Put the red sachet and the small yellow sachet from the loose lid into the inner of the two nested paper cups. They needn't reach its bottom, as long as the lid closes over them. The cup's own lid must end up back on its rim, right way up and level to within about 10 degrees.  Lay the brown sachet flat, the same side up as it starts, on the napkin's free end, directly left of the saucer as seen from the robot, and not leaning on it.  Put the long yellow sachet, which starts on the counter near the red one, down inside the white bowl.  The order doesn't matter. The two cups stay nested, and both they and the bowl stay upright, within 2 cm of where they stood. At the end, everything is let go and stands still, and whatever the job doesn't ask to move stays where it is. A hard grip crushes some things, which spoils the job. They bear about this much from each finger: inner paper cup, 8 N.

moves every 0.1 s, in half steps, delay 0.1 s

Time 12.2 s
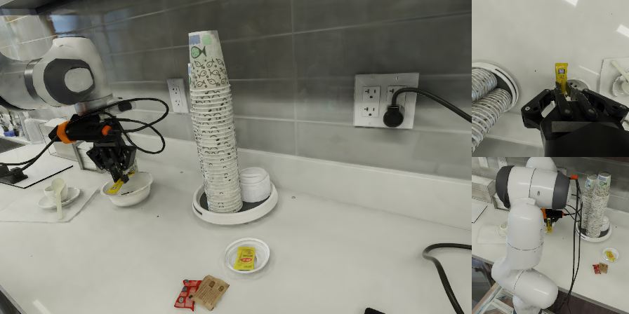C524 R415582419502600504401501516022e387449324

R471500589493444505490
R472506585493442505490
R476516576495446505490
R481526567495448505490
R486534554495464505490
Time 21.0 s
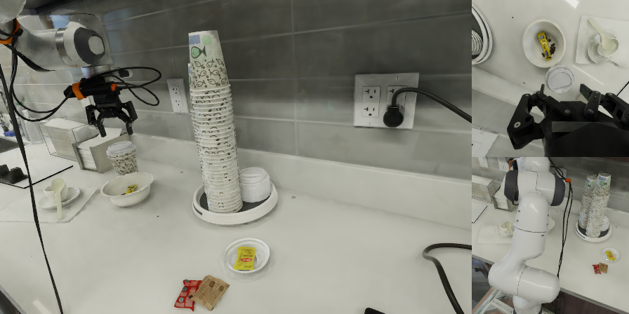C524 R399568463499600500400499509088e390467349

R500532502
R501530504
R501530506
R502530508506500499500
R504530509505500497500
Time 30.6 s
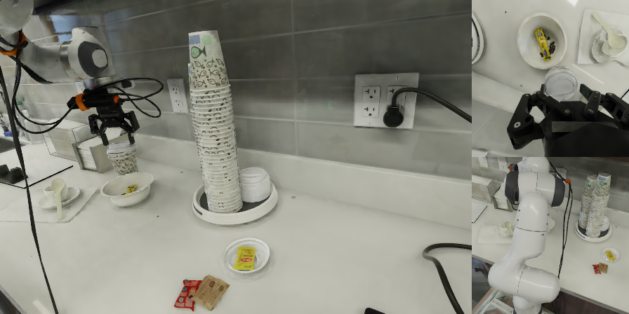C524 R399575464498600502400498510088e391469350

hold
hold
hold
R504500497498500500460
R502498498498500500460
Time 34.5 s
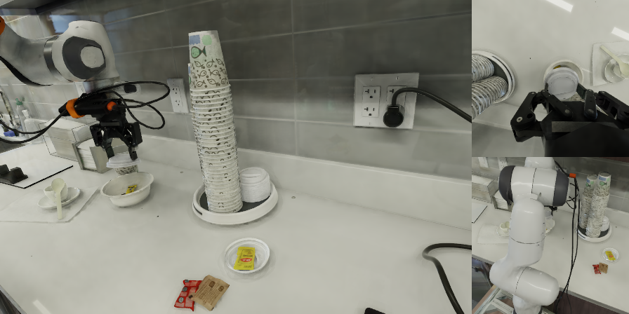C524 R415576428499600497404500527072e388452330

R520530408510514500490
R520530408510514500490
R521530410510514500490
R519534413508514498490
R518536417508514498490
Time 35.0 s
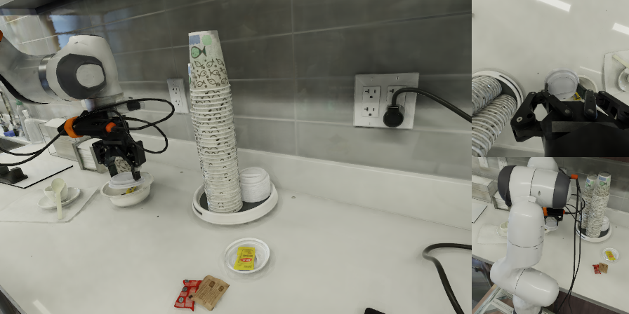C524 R420584414499600498406500534072e388450325

R515544424508514498490
R515552432510514498490
R509534451510512498490
R505538464508508498490
R502540477508506498490
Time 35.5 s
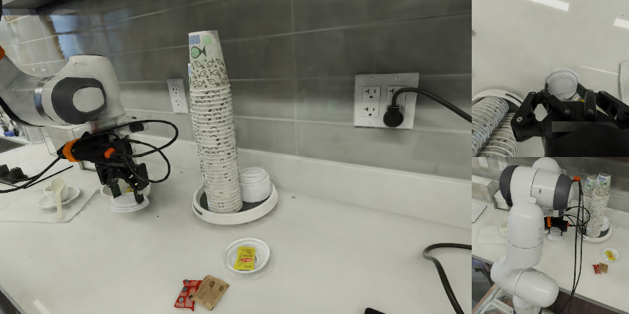C524 R423593403499600498408500540072e390450324

R501546485508504498490
R502538489508504498490
R503536493508504498490
R504530497505502497490
R504526497505502497490
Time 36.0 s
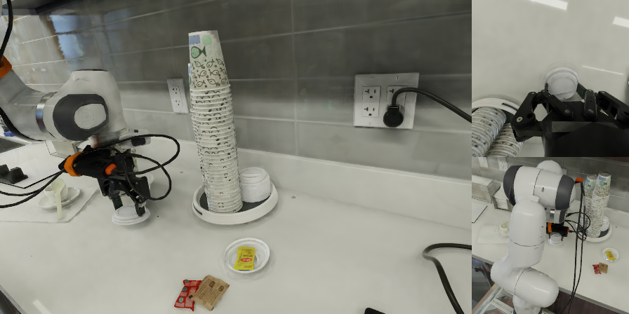C524 R423600401498600499409498541072e392452326

R504524499505502497490
R502522502507502496490
R503520504507504496490
R503520504507504495490
R502516502505504495490
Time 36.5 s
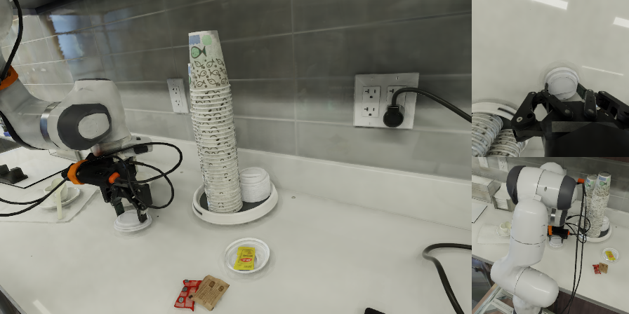C524 R423604400498600499408498540072e394454328

R500510502505504495490
R499506504505504497490
R499504504505504497490
R499504504505504497490
R499504504505504497490
R499504504505504497490
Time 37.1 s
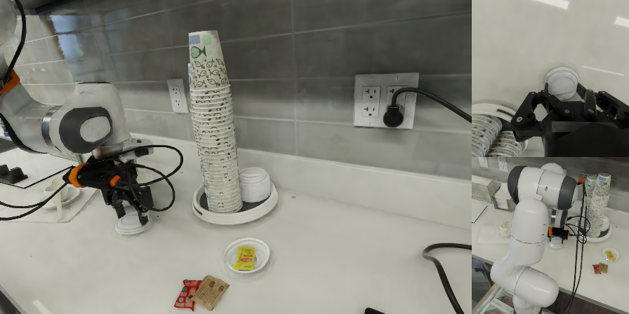C524 R424605401498600499408499540072e394454329

R498502502504504497490
R498502498
R497500496
R497500495
R497500495
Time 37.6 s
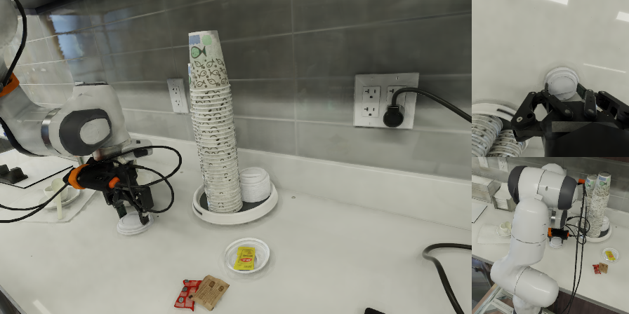C524 R424606401500600501409499542072e395455330

R497498495
R497498495
R497498496
R497498496
R499498496500500500517
R499496496500500500517
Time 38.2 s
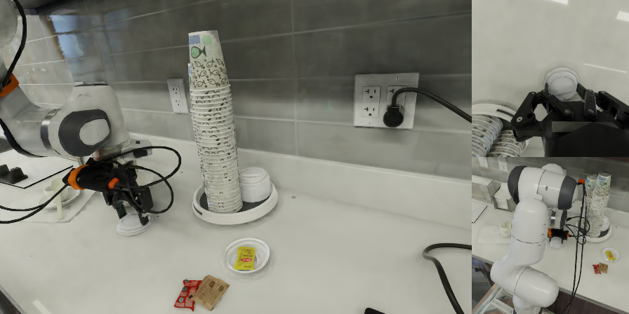C524 R424606401500600501409499542072e395454330

R499492496500500500517
R500486500500500500511
R507466503502496500500
R511448502502494500500
R515442493502488500500
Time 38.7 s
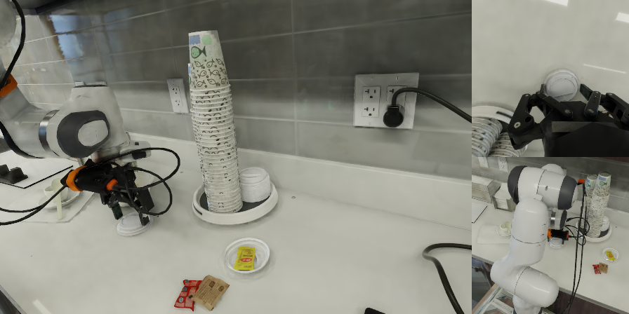C524 R423605400500600501409499541088e394454328

R519440484500482502500
R530446465498470502500
R538454456499462504500
R548464443499458504500
R553474438499456504500
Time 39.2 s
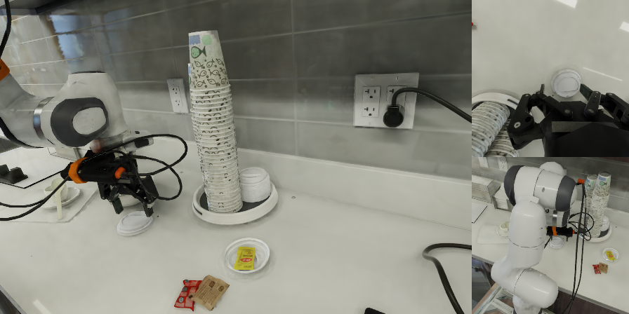C524 R430599395501600501403501525088e392450323

R554482436499454504500
R555484438501454506500
R555486440501454506500
R556486442501452506500
R556486444503452504500
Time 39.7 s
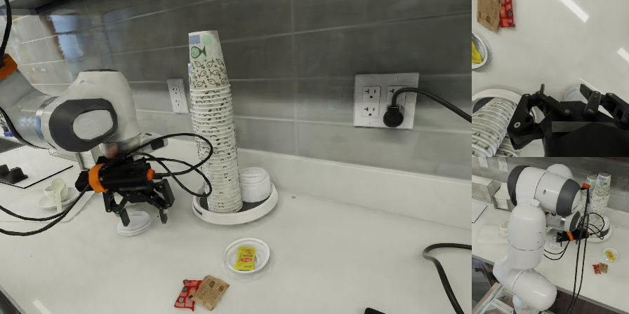C524 R441599382500600500400500498088e394449318

R556486444503452504500
R558486443503452504500
R560486445503452504500
R562486445503452504500
R562486445503454504500
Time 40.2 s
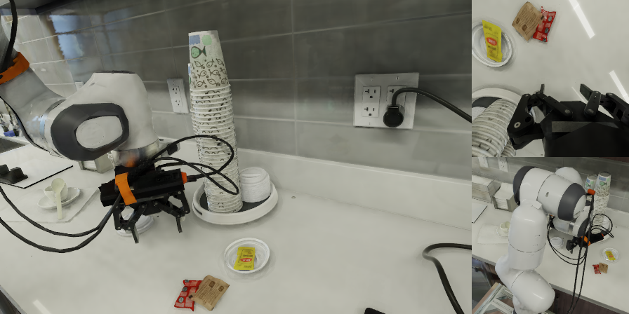C524 R452599371500600499405500469088e397449314

R564486442503454504500
R564488442503454504500
R566488444503452504500
R566488444503452504500
R569490445503452504500
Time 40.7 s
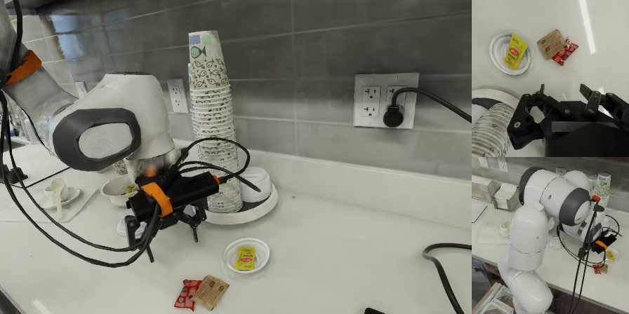C524 R462599358500600499417499444088e399449310

R571490447503454504500
R570492453503456504500
R565494460503460504500
R559496468503466505500
R544498483501476506500
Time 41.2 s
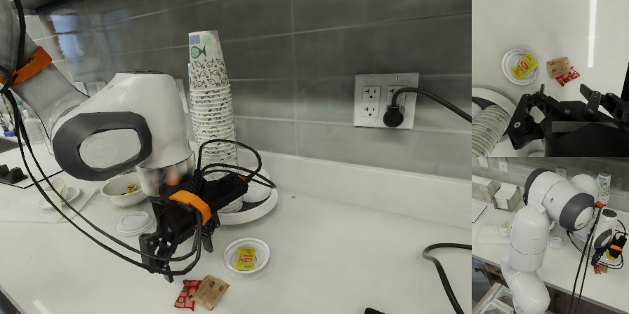C524 R472598348501600499434500425088e402449307

R538500488501480506500
R537500493501480506500
R537500493503482504500
R537500491503484504500
R535500491503484504500
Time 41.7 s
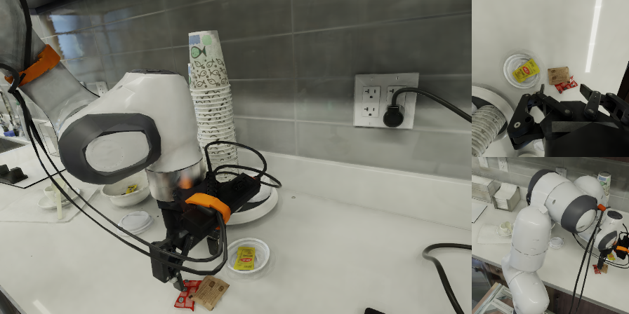C524 R475599344500600499441499419088e403450306

R535500491503486504500
R535500491501486504500
R533500493501488504500
R530500498501490504500
R525500501501492504500
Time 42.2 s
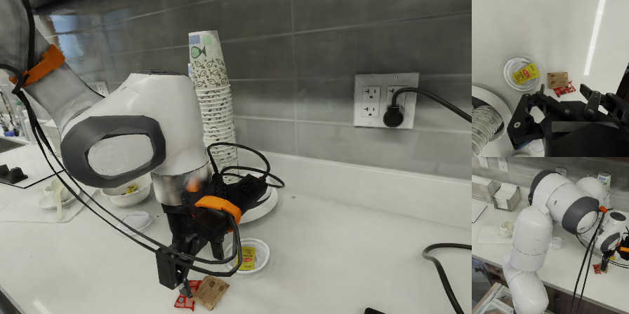C524 R477599342500600499446499416088e404450305

R523500502501494504500
R521498502501494504500
R521498502501494504500
R519498502
R513500505
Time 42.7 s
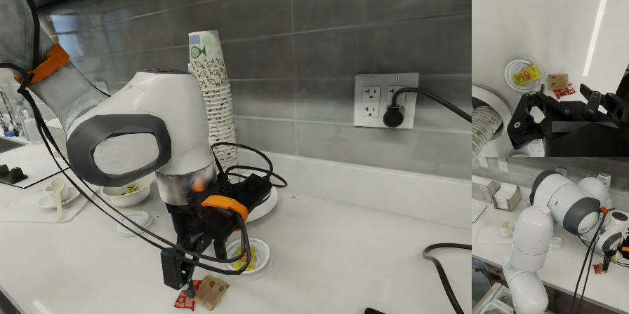C524 R480598341499600499448499414088e405451305

R505502507
R498502509
R495500507
R495498503
R496498501
